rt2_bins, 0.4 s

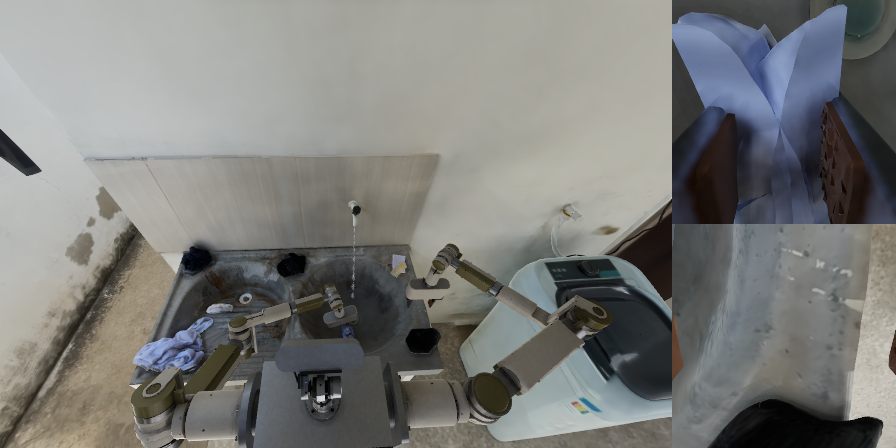R 394 -402 99, 0 0 -100, -2 -100 0, 84. L 423 -94 -152, 13 -14 -98, 20 -97 16, 23. Camera -111 -14 1163, 68 -4 -74, -5 -100 1

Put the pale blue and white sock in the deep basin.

0 128 128 128 128 128 128 0 131 128 122 128 128 128 255
